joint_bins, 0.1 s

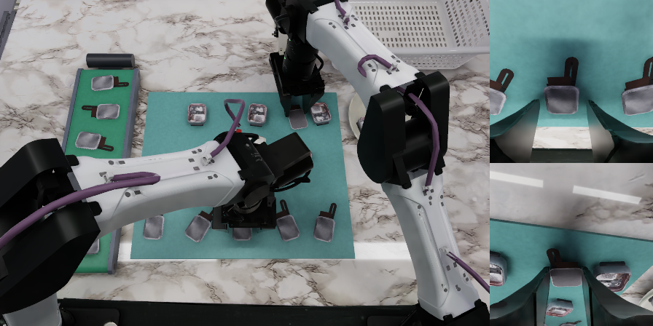R joints 25 150 139 -75 1 11, 434 -98 16, 4 1 -100, 23 -97 0, 34. L joints -58 113 75 -48 -7 -59, 186 3 18, 15 2 -99, 4 -100 -1, 52. Camera 7 3 704, 40 0 -92, 2 -100 1

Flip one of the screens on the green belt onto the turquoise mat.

128 132 133 126 128 129 67 128 128 128 128 128 128 150
